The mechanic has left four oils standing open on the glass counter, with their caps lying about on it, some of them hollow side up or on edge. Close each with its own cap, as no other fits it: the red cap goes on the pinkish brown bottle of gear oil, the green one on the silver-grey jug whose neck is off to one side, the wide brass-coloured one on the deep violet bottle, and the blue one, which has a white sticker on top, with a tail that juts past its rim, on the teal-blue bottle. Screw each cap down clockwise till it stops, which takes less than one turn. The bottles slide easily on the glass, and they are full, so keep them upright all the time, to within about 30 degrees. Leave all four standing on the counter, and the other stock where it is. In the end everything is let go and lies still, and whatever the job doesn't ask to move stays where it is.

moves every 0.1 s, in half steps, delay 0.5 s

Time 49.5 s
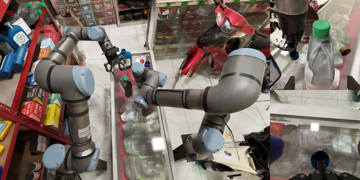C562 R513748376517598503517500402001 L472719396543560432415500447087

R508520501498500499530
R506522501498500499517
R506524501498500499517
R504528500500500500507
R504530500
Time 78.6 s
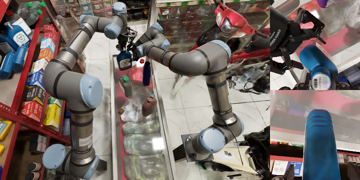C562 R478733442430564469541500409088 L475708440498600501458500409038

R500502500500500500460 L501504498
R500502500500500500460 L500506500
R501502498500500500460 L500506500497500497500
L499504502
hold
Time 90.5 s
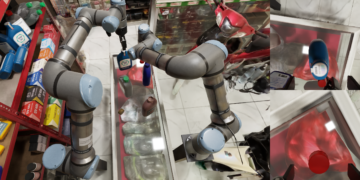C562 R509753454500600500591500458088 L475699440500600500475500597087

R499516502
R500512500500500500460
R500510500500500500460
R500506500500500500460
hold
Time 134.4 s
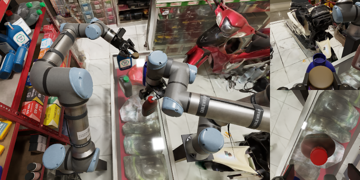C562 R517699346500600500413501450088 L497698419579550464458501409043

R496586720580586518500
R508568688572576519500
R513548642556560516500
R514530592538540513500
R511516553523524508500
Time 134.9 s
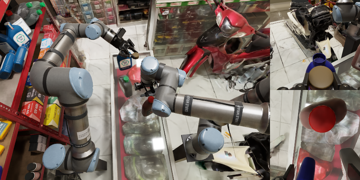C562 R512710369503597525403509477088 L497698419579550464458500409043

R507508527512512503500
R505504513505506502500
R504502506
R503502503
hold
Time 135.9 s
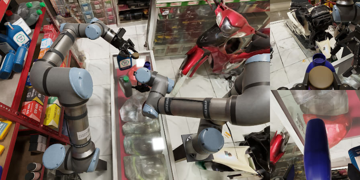C562 R513720397511582556402500519088 L497698419579550464458500409043

R501510503 L522506490
R501516507 L531508485
R502520510 L539510482
R502522510 L542510479
R502522510 L543510478
R502522510 L545510478
R500518509500498500500 L538510480
R501522512 L538510480
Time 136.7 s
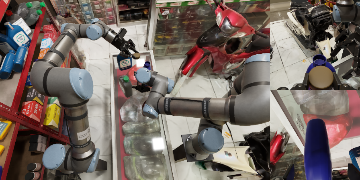C562 R513722398511582556402500519088 L499698418579550464458501409043

R502524514 L537510481
R502526514 L537510481
R502526514 L537508481
R502526514 L534508482
R502524514 L532508483
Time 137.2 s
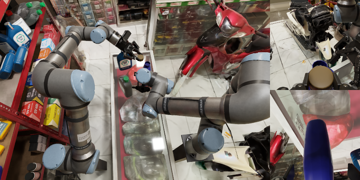C562 R513725399511582556402500519088 L506700415579550464458501409043

R503522512 L529508484
R501520512 L528506486
R502518510 L525506487
R500516509 L523506488
R500514509 L520506489
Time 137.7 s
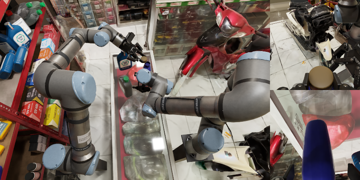C562 R514729401510582556402500518088 L511701413579550464458501409043

R501512507 L518504490
R501512507 L515504491
R500508504 L511506494
R501506503 L506508496
L503510497
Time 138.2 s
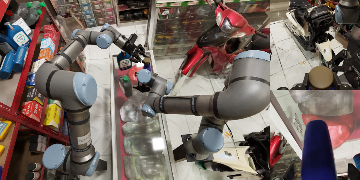C562 R514731403510582556402500518088 L515702411579550464458501409043

L503512499
L501512498
L501512498
L501514498
L501514498
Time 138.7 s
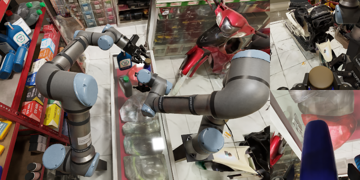C562 R514733404510582556402500518088 L517702410579550464458501409043

L501514498
L501514498
L500514500
L500514500
L500514500
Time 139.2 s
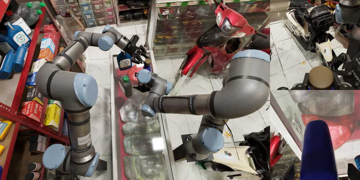C562 R514733404510582556402500518088 L517703410579550464458501409043

L500514500
L501514498
L501512498
L501510498
L501508498
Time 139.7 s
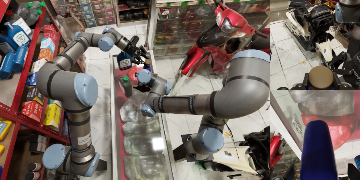C562 R514733404510582556402500518088 L517704410579550464458501409043

L500508500
L500506500
L500506500
hold
hold
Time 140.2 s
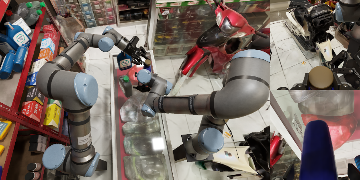C562 R514733404510582556402500518088 L517705410579550464458501409043

hold
hold
hold
hold
L500498500501500498514
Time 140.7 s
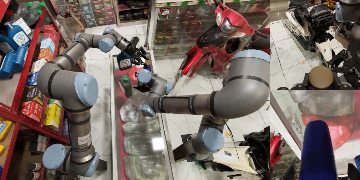C562 R514733404510582556402500518088 L517706410579550464458500409043

L500498500501500498507
R500500500500500500460 L500498500500500500507
R500500500500500500460 L500498500500500500507
R500500500500500500460 L500500500507500514507
L500502500512500527500
R500500500500500500460 L500504500519500541500
R500500500500500500460 L500504500522500549500
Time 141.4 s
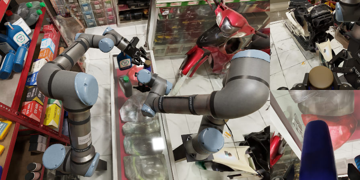C562 R514733404510582556402500518088 L517707410579550464458500409043

R500500500500500500460 L499504502526500554500
R500500500500500500460 L498504504527500556500
R500500500500500500460 L498504504527500556500
L498504504527500556500
L498502504527500556500
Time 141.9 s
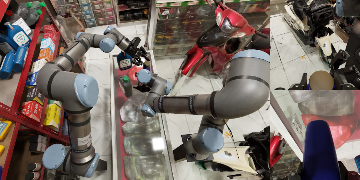C562 R514733404510582556402500518059 L517707409574558466458500409049

L498502504527500556500
L498500504527500556500
L498500504527500556500
L498500504527498556500
L500504504527498556500
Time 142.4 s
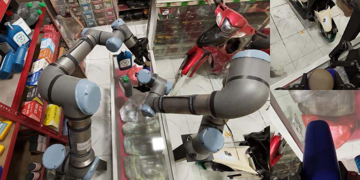C562 R514733404510582556402500518059 L517709409553581475458499409049

L498506504527498556500
L498504504527500556500
L499504502521500542500
L501502503515500531500
L502500501508500517500
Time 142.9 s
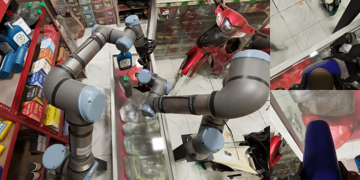C562 R514733404510582556402500518059 L516709410527595487458500409049

L502500501505500509500
hold
hold
hold
hold
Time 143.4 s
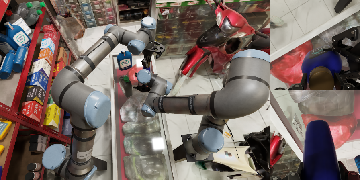C562 R514733404510582556402500518059 L516710410503600499458500409049

hold
hold
hold
L497500501500500500460
L496500500500500500460
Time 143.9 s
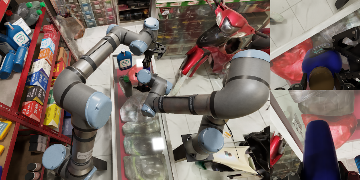C562 R514733404510582556402500518059 L516710410500600500458500409049

L493500501500500500460
L491500500
L491500500500500500460
L491498500500500500460
L493498501499546502460
L493498501499594502490
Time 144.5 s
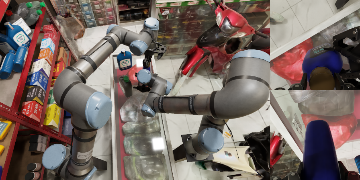C562 R514733404510582557402500518059 L516710410500600501458500409046

L493498501499638502490
L495498502500666500490
L494500504500682500490
L496500505500690500490
L497500503500696500490
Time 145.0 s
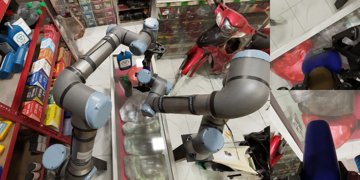C562 R514733404510582557402500518059 L516710410500600500453500412043

L498500504500702500490
L498500504500674500490
L499500502500644500490
L499500502500604500490
L499500502500566500490
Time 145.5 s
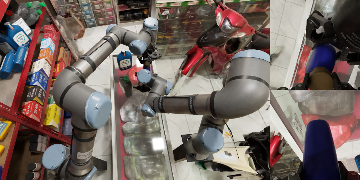C562 R515733404510582557402500518059 L516710410500600500404500472043

L499500502500536500490
L499500502500518500490
L499500502500508500490
hold
hold
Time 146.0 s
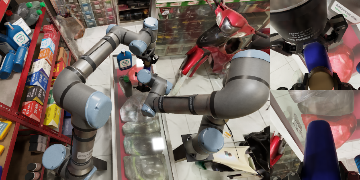C562 R514733404510582557402499518058 L515710410500600500412500548044

hold
hold
R500500500498500499531 L498500499500498500520
R500500500498500499531 L498500499500498500520
R500500500498500499531 L498500499500498500520
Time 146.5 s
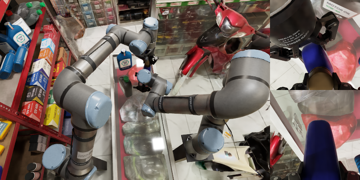C562 R514733404510582557402499518058 L515710410500600500418500557043

R500500500500500500531 L500500500500498500520
R498488495500500500526 L500490500500498500540
R496478489500500500511 L499480497500498500529
R495468482 L499472497500498500524
R494460480 L501464498500498500524
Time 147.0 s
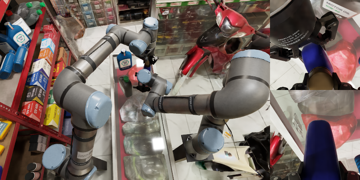C562 R514733404510582556402500518058 L515710410500600500418500558043

R493458477 L500458500500498500515
R494456475 L500456500
R494462480 L500462500
R494462480 L500462500
R494462480 L501460498
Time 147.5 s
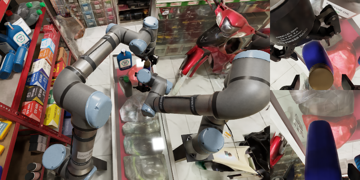C562 R514731403511582556402500518088 L515708410500600500418500558079

R495458478 L501458498
R495456476 L499456497
R495456476 L499456497
R494454475 L501454498
R496462480 L500462500
